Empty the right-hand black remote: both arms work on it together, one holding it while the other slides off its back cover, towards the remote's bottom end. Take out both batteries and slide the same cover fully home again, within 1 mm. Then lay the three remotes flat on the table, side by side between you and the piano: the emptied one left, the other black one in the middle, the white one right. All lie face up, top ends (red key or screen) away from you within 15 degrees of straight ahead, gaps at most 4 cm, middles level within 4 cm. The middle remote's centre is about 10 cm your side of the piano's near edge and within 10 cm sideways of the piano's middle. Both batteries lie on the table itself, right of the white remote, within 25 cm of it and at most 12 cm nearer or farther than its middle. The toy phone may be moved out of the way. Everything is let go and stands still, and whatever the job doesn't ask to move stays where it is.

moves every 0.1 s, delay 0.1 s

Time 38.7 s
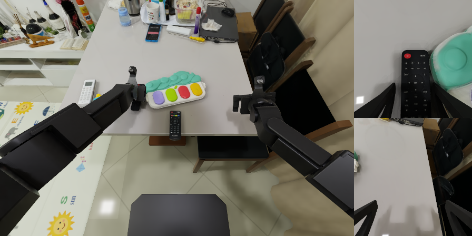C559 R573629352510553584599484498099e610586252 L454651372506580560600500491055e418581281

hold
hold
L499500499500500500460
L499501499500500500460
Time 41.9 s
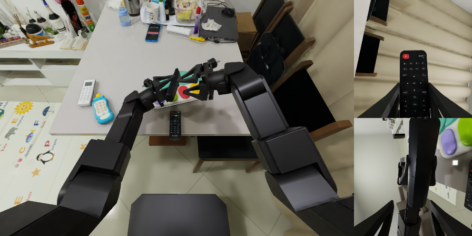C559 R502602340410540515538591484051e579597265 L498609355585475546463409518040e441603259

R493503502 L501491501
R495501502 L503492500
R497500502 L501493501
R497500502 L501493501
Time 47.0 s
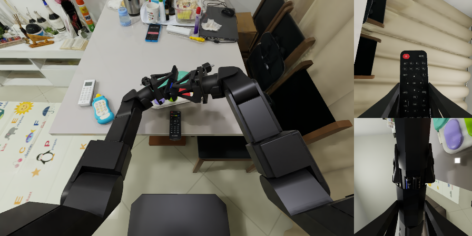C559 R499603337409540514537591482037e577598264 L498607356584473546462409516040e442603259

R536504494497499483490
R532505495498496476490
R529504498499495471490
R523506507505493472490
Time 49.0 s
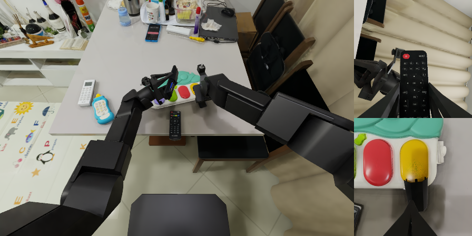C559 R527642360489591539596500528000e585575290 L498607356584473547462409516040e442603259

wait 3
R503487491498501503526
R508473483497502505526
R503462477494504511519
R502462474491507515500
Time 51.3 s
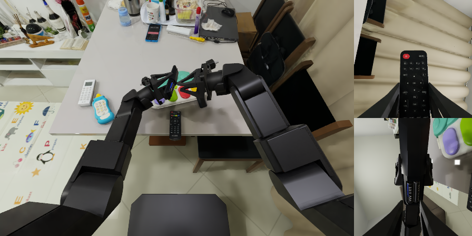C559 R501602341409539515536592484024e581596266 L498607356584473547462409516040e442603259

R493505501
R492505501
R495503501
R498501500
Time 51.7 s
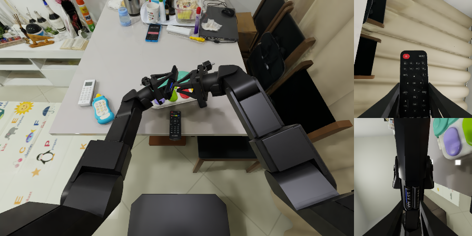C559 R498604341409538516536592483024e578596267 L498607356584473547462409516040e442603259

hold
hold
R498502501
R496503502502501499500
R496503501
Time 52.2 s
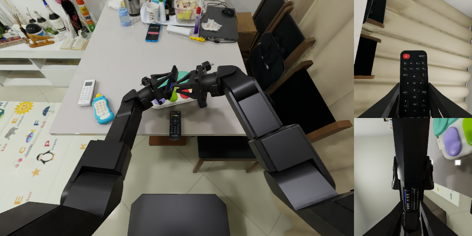C559 R498605341409539516536592484024e578596267 L498607356584473547462409516040e442603259

R494502500
R494503500
R495502500
R497501500
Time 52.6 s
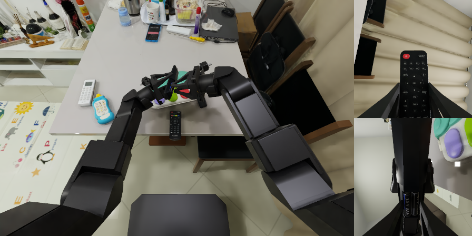C559 R496606342409539517536592484024e577597267 L498607356584473547462409516040e442603259

R498501501
R498502500500500500495
R499502500499500500495
R499501500499500500492
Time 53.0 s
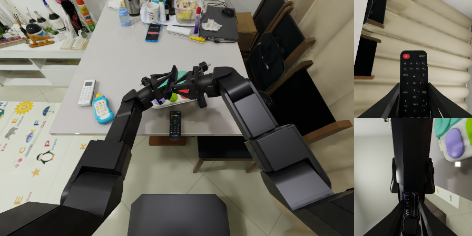C559 R495606342409539517536592485022e576597267 L497607356584473547462409516040e442603259

R498499500500500500492
R498500499500500500495
R499500499500500500495
R498499500500500500506
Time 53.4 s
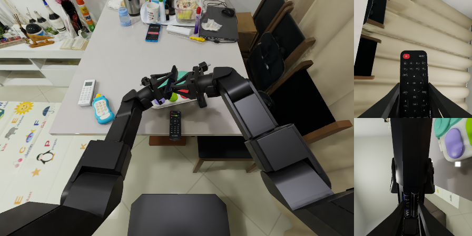C559 R495606342409539517536592484020e576597267 L497607356584473547462409516040e442603259

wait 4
R502498499
R506497498
R508495498
R511494498
R514493498
R516491497
R521490493
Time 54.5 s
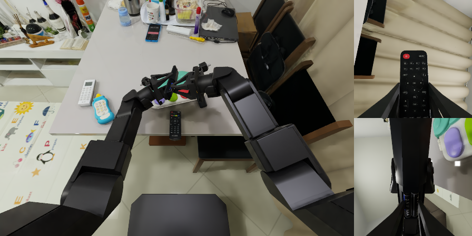C559 R496606342409539517537592484020e577597267 L498607356584473546462409516040e443603259

R525489491501500499500 L497500501
R532492488500500493500 L495501502
R536495485499499488500 L491502503
R539500485498497480500 L489501504
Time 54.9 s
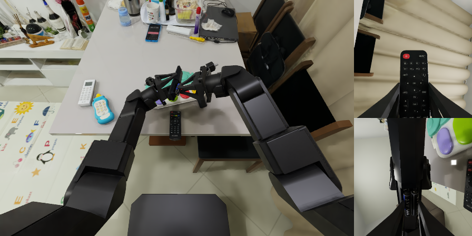C559 R503605339412545516542589481020e582595266 L501607355585471544461410517040e444603259

R535504488497496475500 L491501502
R534504495500494473500 L493501501
R536507501502493471500 L497500501
R541522500501492470500 L499499501
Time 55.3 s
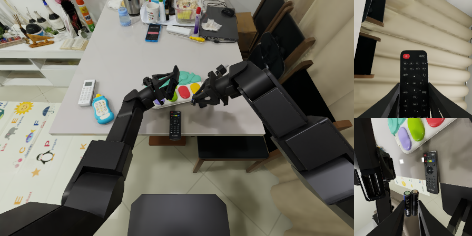C559 R517612334434575508572566478020e593587271 L499607356584472546461409516040e443603259

R542531501501490471500
R547541503500491471500
R550545505500492470500
R547543504499494473500e504475519
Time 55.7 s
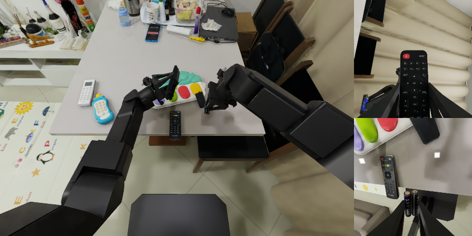C559 R531627333469595503595531491019e598576280 L499607356584472546461409516040e443603259

R541539504499495477500e499480518
R535531507500496483500
R525527505500499489500
R516520504500501494500
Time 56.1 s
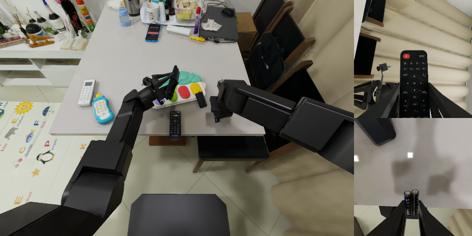C559 R544643334497600500600503499019e596572286 L499607356584472546461409516040e443603259

R504515501
R502511500
R505511497
R505511495
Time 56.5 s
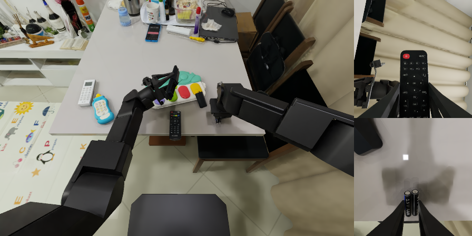C559 R545649336501600502600499500019e594573287 L499607356584472546461409516040e443603259

R504510495
R502505496
R503503496
R503502496
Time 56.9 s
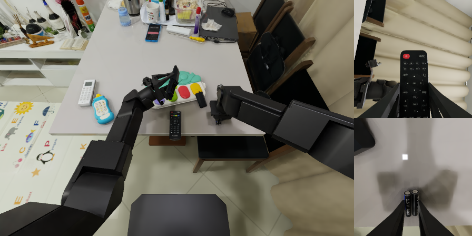C559 R546651336501600501600499500019e593574286 L499607356584472546461409516040e443603259

R503502496
R503502496
R503502496
R503503496
R503503496
R503502496
R503501497
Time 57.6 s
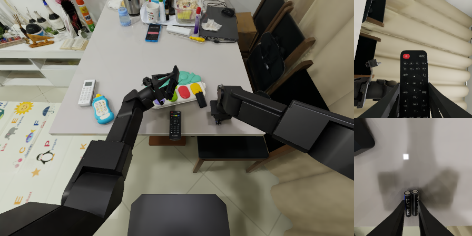C559 R545651336500600501600500499019e593574286 L499607356584472546461409516040e443603259

R503501497
R501501497500500500514
R501501497500500500511
R500499498500500500506
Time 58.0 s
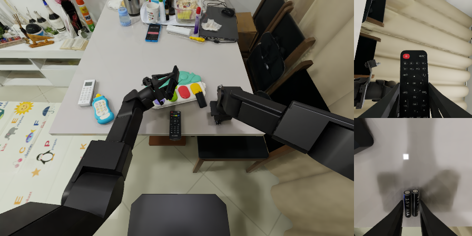C559 R545652335500600501600500499026e593574285 L499607356584472546461409516040e443603259

R499495504
R499495504
R499495503
R499486505
R498479505501498501500
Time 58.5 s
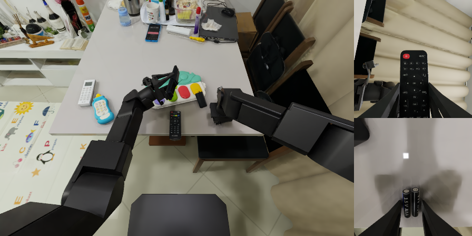C559 R545653334500600500600500499029e594575285 L499607356584472546461409516040e443603259

R493470514506494501533
R490464524509492501533
R481467533513488502519
R476473539516485503500
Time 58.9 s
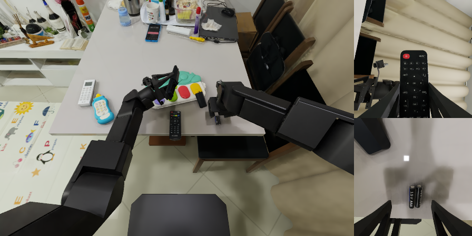C559 R543645339499600506600501506059e594571287 L499607356584472546461409516040e443603259

R472482542517484503500
R469488545518484503500
R475497539514487502500
R485502532510491500500
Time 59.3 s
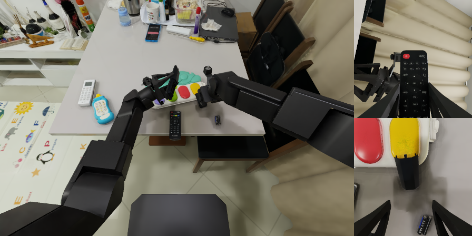C559 R531639354489595529595502531060e591569291 L499607356584472546461409516040e443603259

R497507521506496499500
R500509513503499499500
R502509508
R501510504
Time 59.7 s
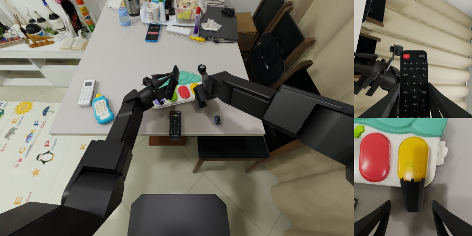C559 R529643361486593535593500537060e586569293 L499607356584472546461409516040e443603259

R500506502
R499502501
hold
R498500501
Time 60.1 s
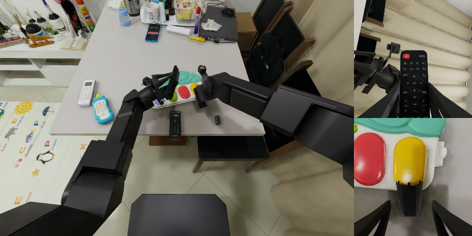C559 R529644362487593535593500537060e585569294 L499607356584472546461409516040e443603259

R498500501
hold
R498499500
hold
hold
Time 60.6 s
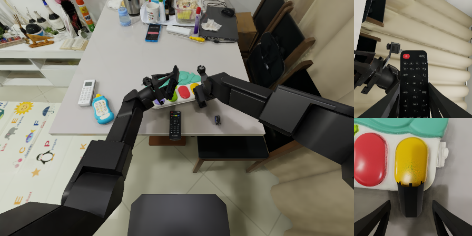C559 R529645362487593535593499537060e585570294 L499607356584472546461409516040e443603259

hold
R500502500501500500500
R500505499502499501500
R500505497
R503508494500500501500
R503510495501500502500
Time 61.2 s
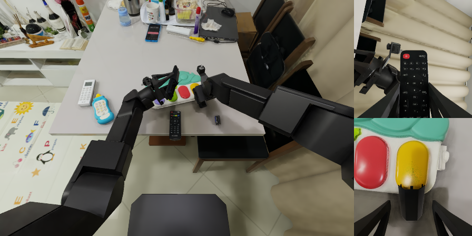C559 R528645363485591538592499538060e585570294 L499607356584472546461409516040e443603259

R505509495
R506509495500501500500
R505507497502500501500
R505507496
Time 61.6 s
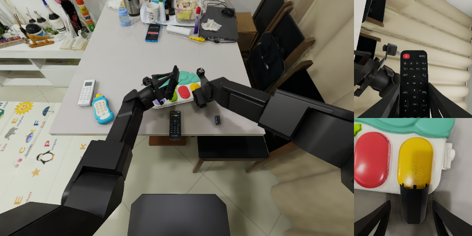C559 R527647362483590540592500539060e585571293 L499607356584472546461409516040e443603259

R505506495
R505503498
R505501499
R505501499
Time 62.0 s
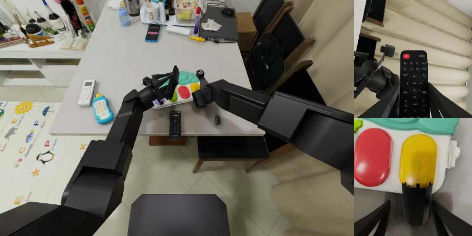C559 R527649361482590541592500540060e585572292 L499607356584472546461409516040e443603259

R505501499
R504501498
R504501498
R504500499
R503499500
R501498501
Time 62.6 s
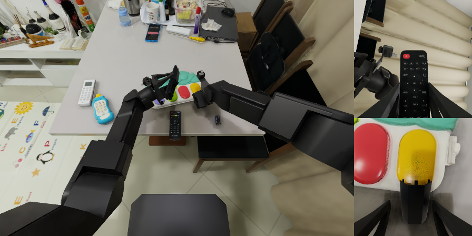C559 R528650360482590540592500539060e585573292 L499607356584472546461409516040e443603259

hold
R499498500
R500498500
R499498500
R499498500
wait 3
R500499500500500500460
R500499500500500500460
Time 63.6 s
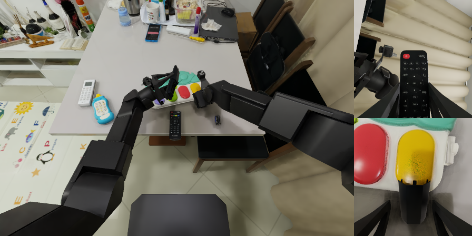C559 R528649361482590540592500539054e585573292 L499607356584472546461409516040e443603259

R500499500500500500460
R500499500500500500465
R500499500499500500465
R500499500499500500465
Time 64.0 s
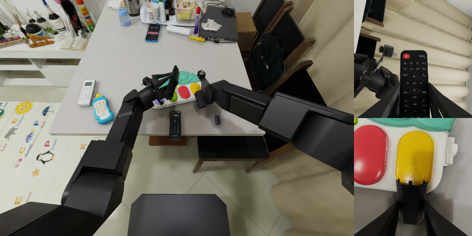C559 R528649361482590540592501539036e585573292 L499607356584472546461409516040e443603259

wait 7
R501499500
R503499501
R503499501500500500516
R503499501501500500516
R503499501501501500514
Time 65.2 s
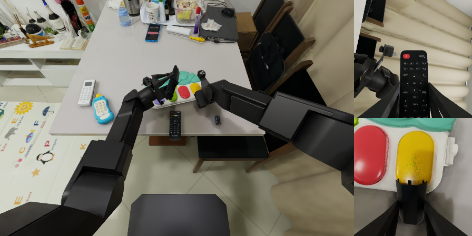C559 R528649361482590540592501539041e585573291 L499607356584472546461409516040e443603259

R503499500
R502498501
R502498501
R502498501
R501498500
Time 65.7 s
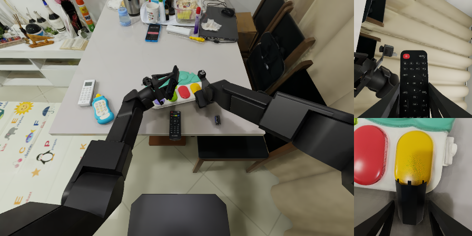C559 R529649361482590540592501539049e585572291 L499607356584472546461409516040e443603259

R500498500
R498498500
R499498500
R499498500
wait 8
R499498499
R500498499500499500460
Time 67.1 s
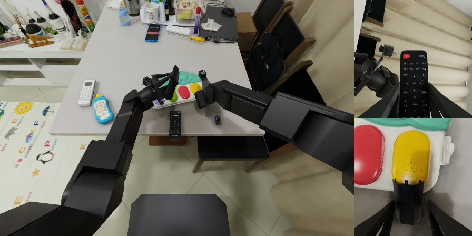C559 R529649361482590540592501539049e586572291 L499607356584472546461409516040e443603259

R499498499500499500460
R500498500500500500465
R500499500499500500465
R500499500500500500465
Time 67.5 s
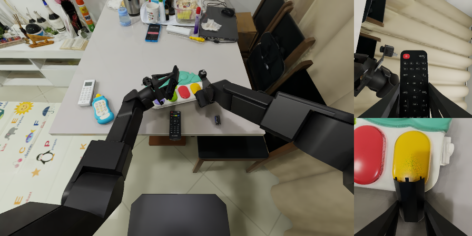C559 R529649361482590540592501539036e586572291 L499607356584472546461409516040e443603259

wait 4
R500499500500500500517
R500499500500500500517
R500499500500500500515
hold
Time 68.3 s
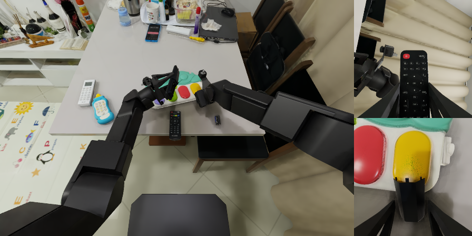C559 R529649361482590540592501539049e586572291 L499607356584472546461409516040e443603259

hold
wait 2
R499499500501499497500
R499499500502499494500
R495500498502498493500
